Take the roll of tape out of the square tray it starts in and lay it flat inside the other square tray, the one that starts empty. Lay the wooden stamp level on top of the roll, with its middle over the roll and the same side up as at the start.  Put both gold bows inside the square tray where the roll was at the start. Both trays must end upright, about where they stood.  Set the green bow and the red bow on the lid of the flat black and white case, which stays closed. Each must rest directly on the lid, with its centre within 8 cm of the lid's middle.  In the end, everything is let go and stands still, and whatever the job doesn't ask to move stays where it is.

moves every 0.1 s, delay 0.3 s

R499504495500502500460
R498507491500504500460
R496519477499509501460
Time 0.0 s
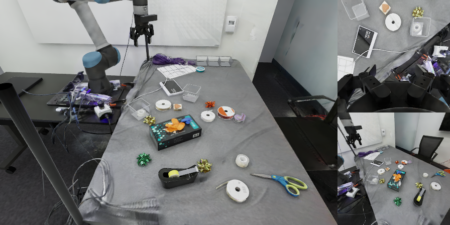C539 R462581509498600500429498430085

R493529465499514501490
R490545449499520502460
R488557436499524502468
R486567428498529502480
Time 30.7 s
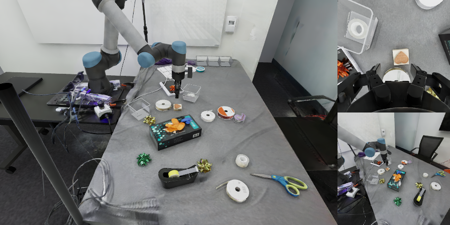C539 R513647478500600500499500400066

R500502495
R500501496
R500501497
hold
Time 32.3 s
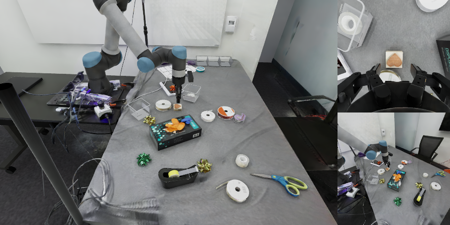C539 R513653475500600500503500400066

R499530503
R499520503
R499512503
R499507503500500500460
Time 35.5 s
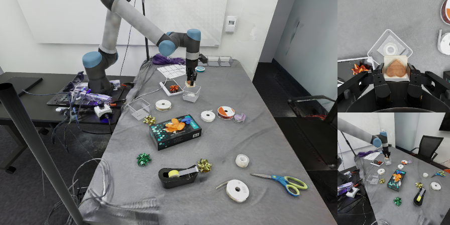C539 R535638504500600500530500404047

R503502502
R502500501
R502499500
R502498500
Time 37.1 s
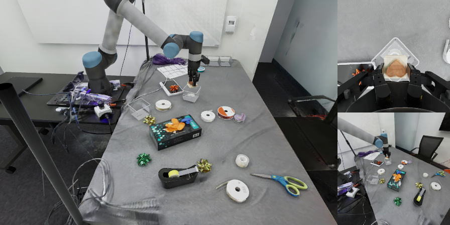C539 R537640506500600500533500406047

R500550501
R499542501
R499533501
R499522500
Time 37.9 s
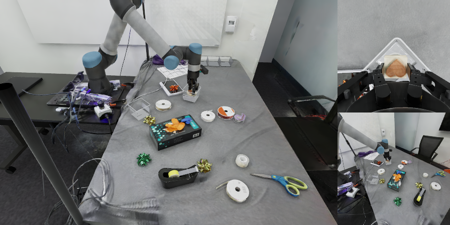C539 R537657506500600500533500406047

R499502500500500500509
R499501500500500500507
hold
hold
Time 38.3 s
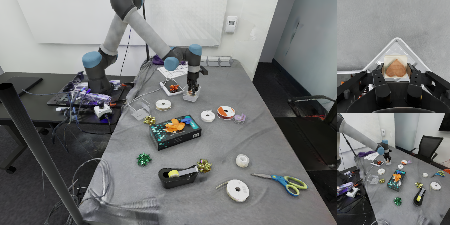C539 R537658506500600500533500406056

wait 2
R500494500
R501487500
R501470500
R501453500
R502443496
R502438492
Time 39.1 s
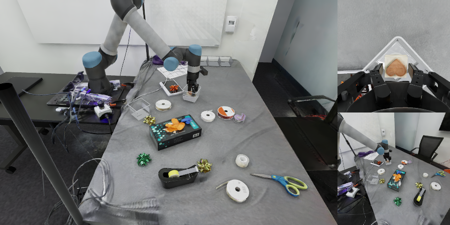C539 R537657506499600500533501406056

R502447473
R502456455500501499500
R502469431500502499529
R503479413500502499529
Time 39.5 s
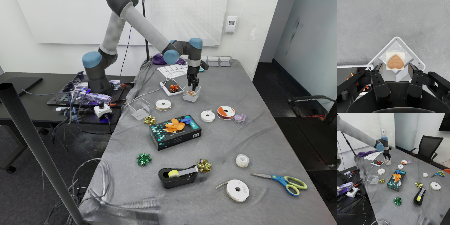C539 R537644504499600500533501406056

R503486400500503499529
R502491393500503499529
R502494389500503499516
R501497388500503500500
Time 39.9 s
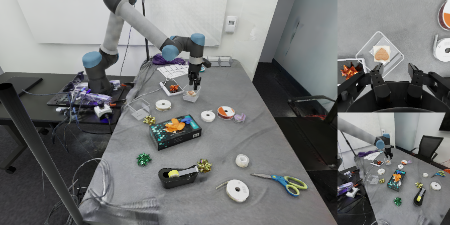C539 R537639489499600500532501405069

R501497387500504500500
R501498386500504500500
R501498386500504500500
R501499386500504500500
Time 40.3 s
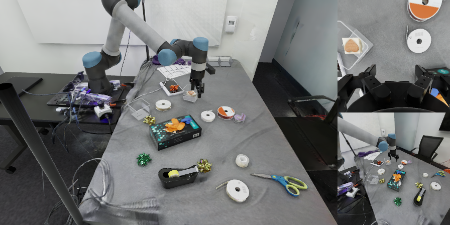C539 R538638463500600500530501405085

R500499386500504500500
R500499386500504500500
R500499385500504500500
R500499385500504500500
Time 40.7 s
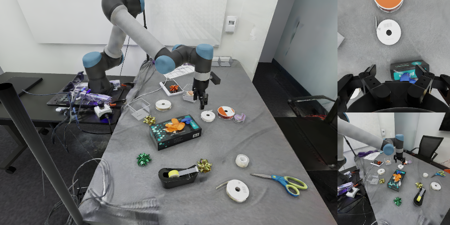C539 R539638433500600500526501404085

R500501385500504500500
R500502386500504500500
R499509388500504500500
R499515389500503500500
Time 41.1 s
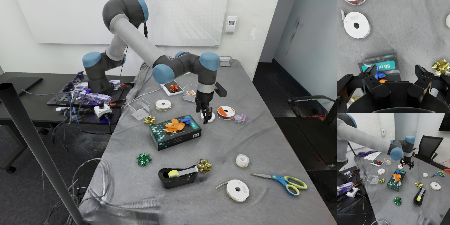C539 R540638405500600500523500403085

R499524401
R498531412500502500500
R498530434
R498528452
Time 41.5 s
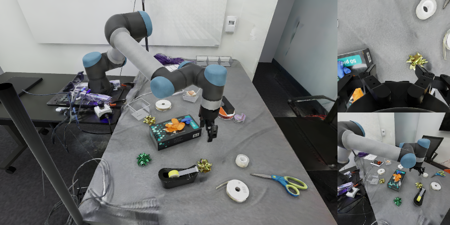C539 R541640382500600500521500402085

R498520470
R498512482
R498507490
R499503495
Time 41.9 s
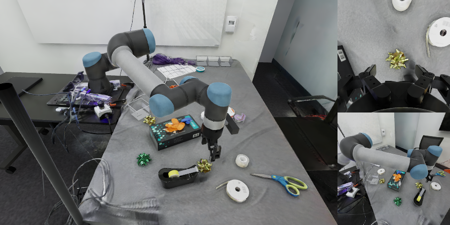C539 R541647367500600500520500402085

R499501497
R499500498
R499500498
hold
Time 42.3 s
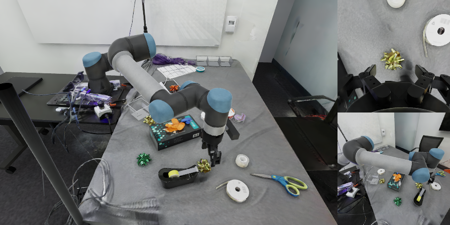C539 R541649365500600500520500402085

hold
hold
hold
R499505502500504500500
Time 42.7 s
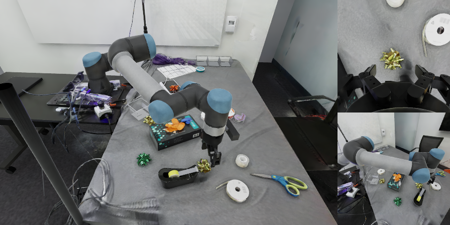C539 R541649365500600500520500402085

R498510504500508500500
R497525507500512500500
R496537509500514500500
R497540508499511500500
R498541506499508500500
R499535504499504500500
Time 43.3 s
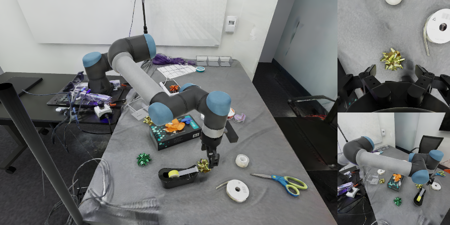C539 R540655366499600501511501401085

R500529503
R501520503500501500460
R501513503500500500460
R501508503500500500460
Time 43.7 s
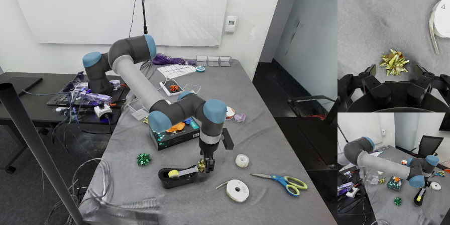C539 R539662366500600500506500400085

R501505503
R502503503500500500467
R502502502500500500482
R502502502500500500493
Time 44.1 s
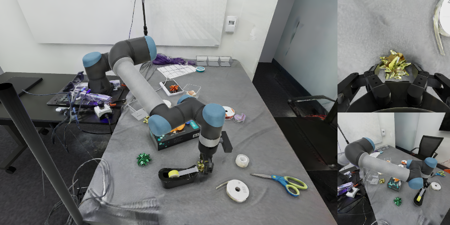C539 R539665366500600500506500400050

R501501502500500500493
hold
hold
hold
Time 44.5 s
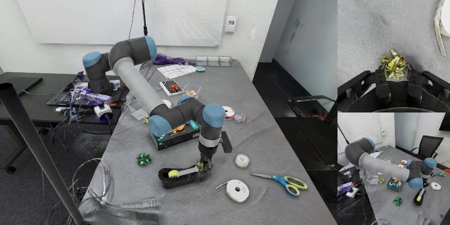C539 R539666367500600500506500400038

hold
hold
hold
hold
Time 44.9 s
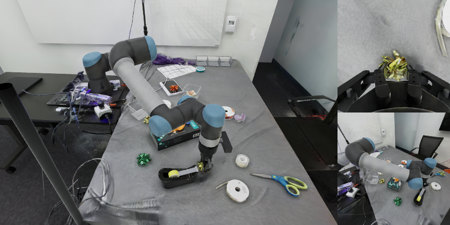C539 R539666367500600500506500400038

R500493500500500500489
R500486500500500500489
R500468500500500500489
R500451500
R493436508500500499494
R485426516
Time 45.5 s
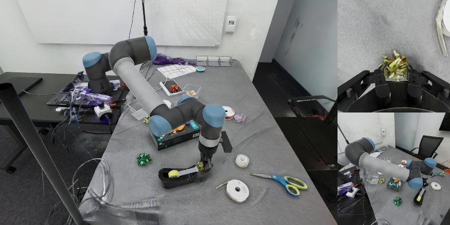C539 R539664367499600501506501400031

R469428534
R455434549499501499500
R442447563
R434459572499502499500
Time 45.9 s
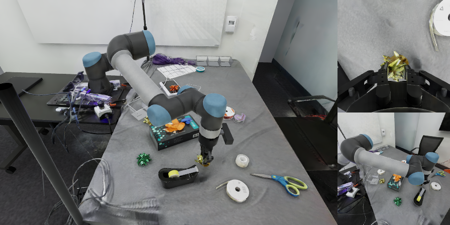C539 R537651370499600501506501400030

R429471577499503499500
R426480580499503500500
R425486582499503500500
R424491583499503500500
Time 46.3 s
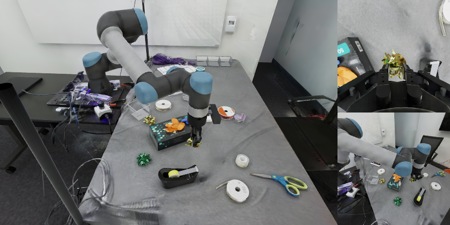C539 R523640386499600501505501400027

R424493583499503499500
R424495583499504499500
R424495582499504499500
R424496582499504499500
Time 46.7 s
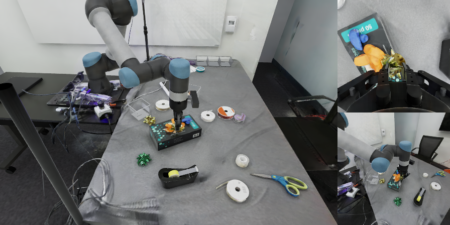C539 R505638406499600501503501400027

R424496582499504499500
R424497583499503499500
R425497583499503499500
R426498582
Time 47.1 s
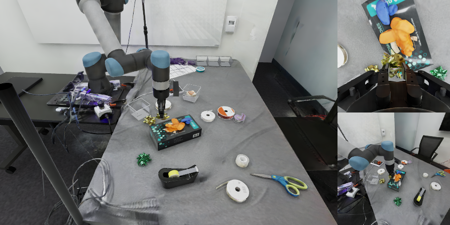C539 R484637428499600501500501400027

R432501575
R438505568499502500500
R453509552
R465512538
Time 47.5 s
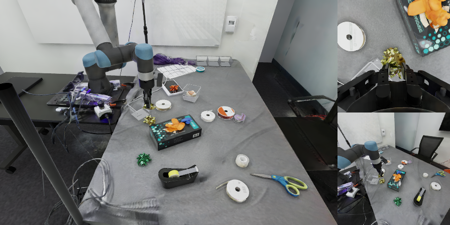C539 R468637446500600501498501400027

R478510522
R488506512
R494503504
R497500501
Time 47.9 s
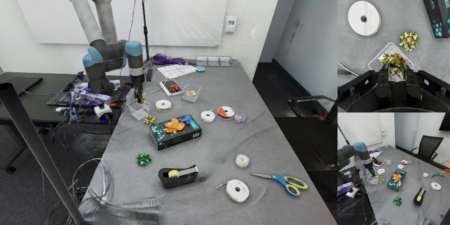C539 R457640459499600501497501400027

R499499499
R499498498
R500498497
R500498498
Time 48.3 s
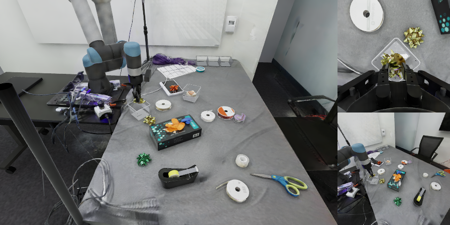C539 R456641460499600501497501400027

R500499498
hold
hold
hold
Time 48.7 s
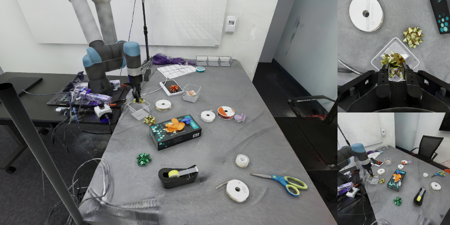C539 R456640460499600500497500400027

hold
R501505500
R501510501
R501525501
R501539502
R500545502
R500546503
R500539503
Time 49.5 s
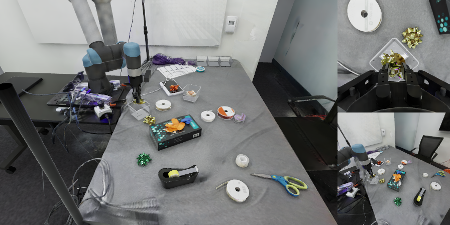C539 R456645459500600499497499400027

R499531503
R499521503501500500523
R499514504501500500523
R499509504501500500540
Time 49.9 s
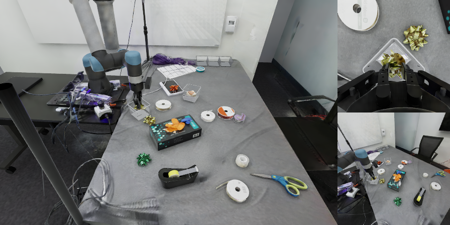C539 R456653459500600499497499400027

R499506503501500500540
R499504503501500500530
R499503503501500500520
R500503503501500500508
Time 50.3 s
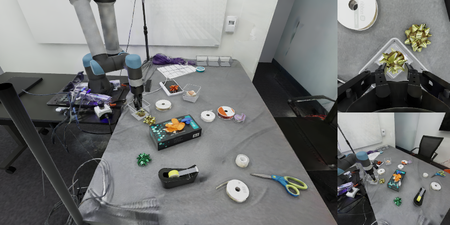C539 R456656459500600499497499400050

R500502502
hold
hold
hold
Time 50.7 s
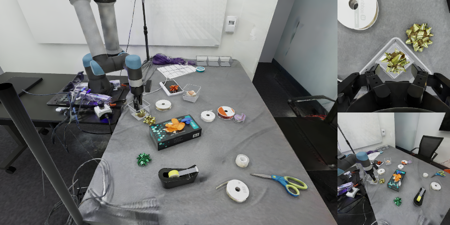C539 R456657460500600500497500400070

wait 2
R500494500
R500489500
R500474499
R501460498
R505447494500505500500
R510438489500509500500
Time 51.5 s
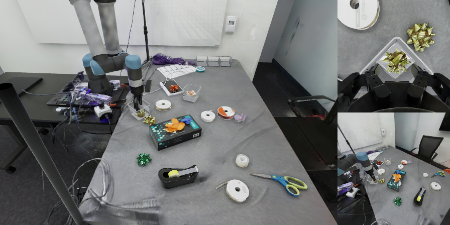C539 R456655460500600501497501400070

R520445479499517500515
R528454471499523500515
R536476464499529500515
R541494459499533500515
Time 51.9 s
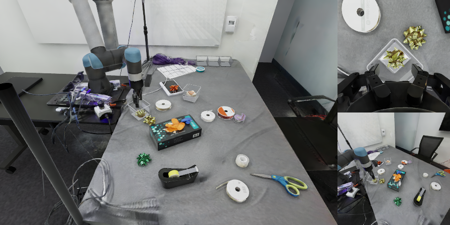C539 R457644458500600501492501400070

R538516462500533500500
R534532467500533500500
R525535475500527500500
R518533483500522500500
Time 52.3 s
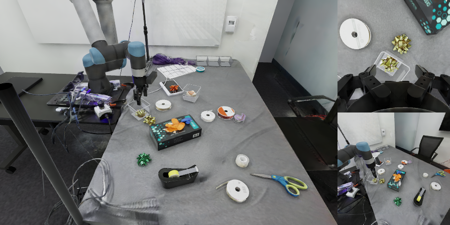C539 R467640449500600501465501407085

R511523490499515500500
R507514494499509500500
R504507497499505500500
R503503498
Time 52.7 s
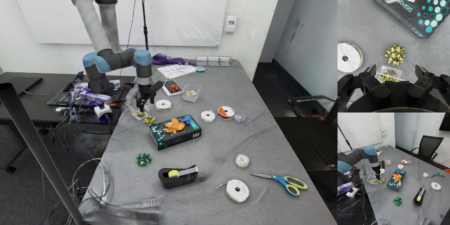C539 R471647444500600501448501415085

R502500498
R502500499
R501499499
hold
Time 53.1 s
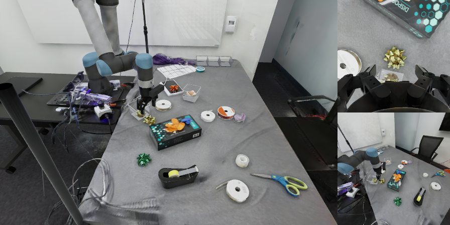C539 R472649444500600500444500417085

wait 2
R500505500
R501511500
R502526499
R503539499
R502545500
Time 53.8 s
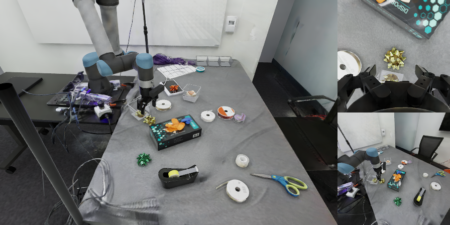C539 R472649443500600500444500417085

R501546501
R499539502
R499531502
R498521502501500500460
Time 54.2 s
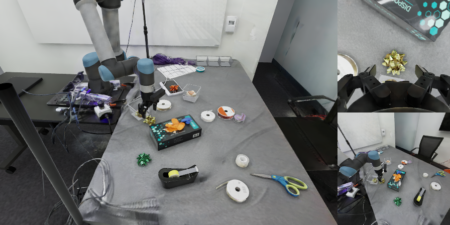C539 R473658443500600500444500417085

R498513502501500500460
R498508502501500500460
R498505502
R498503502501500500466
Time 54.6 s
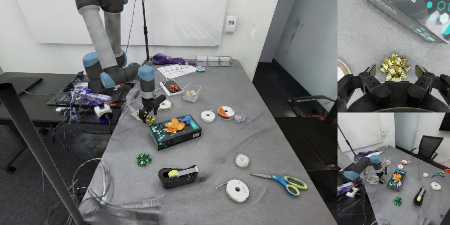C539 R473664443500600500444500417085

R498502502501500500481
R498501501500500500493
R499500501500500500493
hold
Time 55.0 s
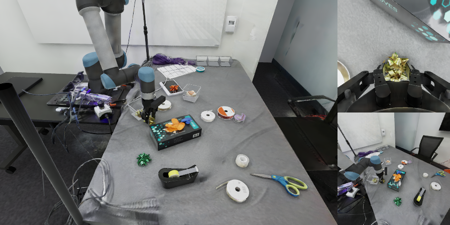C539 R473665443500600500444500417045

hold
hold
hold
R500494499500500500489
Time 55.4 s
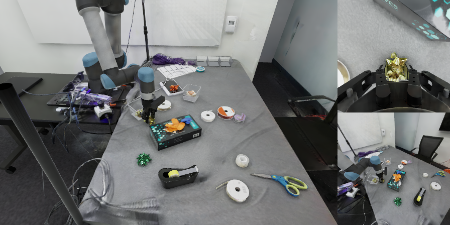C539 R473666443500600500444500417038

R501489499500500500489
R501473499500500500489
R501458499
R501437498500500500493
R501420498499500500493
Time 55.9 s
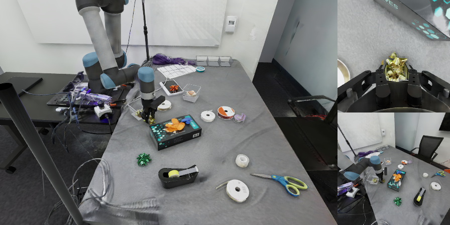C539 R473663444500600501444501417034

R498413501499497500493
R495411505499495500490
R485425515500487500490
R476439524500480500490
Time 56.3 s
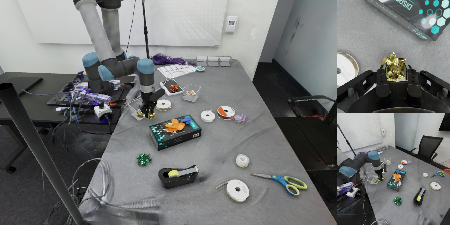C539 R473650443500600501444500417034

R465463534500473500490
R457484542500467499490
R458508541500465499490
R462526538500464499490
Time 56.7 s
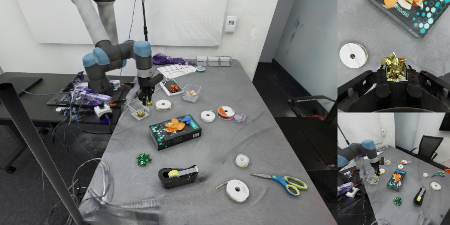C539 R467632448500600501457500410034

R472531528500469500490
R480530519499475500490
R488521512499483500490
R493513506499490500490
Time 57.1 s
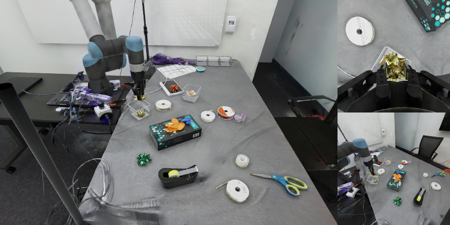C539 R459635457500600501482501402034

R496507503500494500490
R498503501
hold
hold
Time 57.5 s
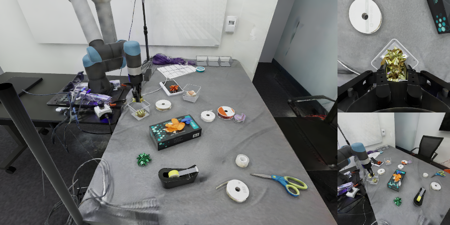C539 R456640459500600500495500400034

hold
hold
R500506501
R500511501
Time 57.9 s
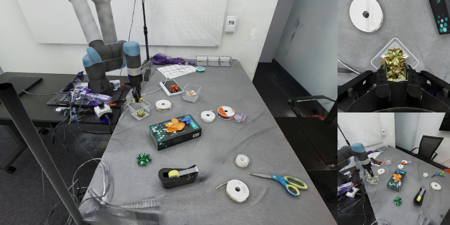C539 R456640459500600500497500400034

R500524501
R500536500
R500540500
R500541500
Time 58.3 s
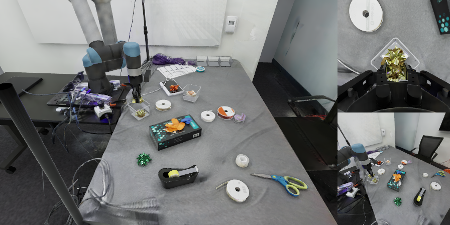C539 R456642460500600501497501400034

R500534500
R501527500
R501517500500500500522
R501510500500500500522
